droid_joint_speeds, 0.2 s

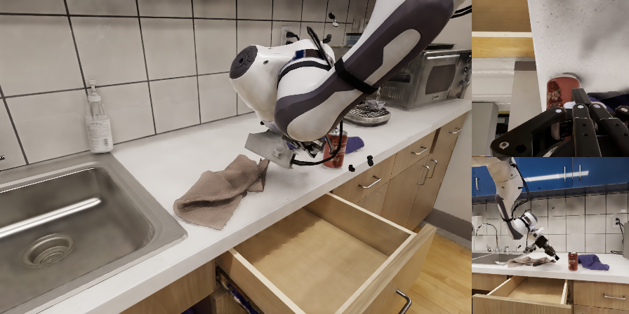R joints 4 34 -4 -98 -51 119 119, 660 -156 256, -1 -71 -71, 100 -2 1, 0. Camera 282 413 542, 71 -58 -41, -64 -77 -1

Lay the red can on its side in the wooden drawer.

[0.00, 0.00, 0.00, 0.00, 0.00, 0.00, 0.00, 0.54]
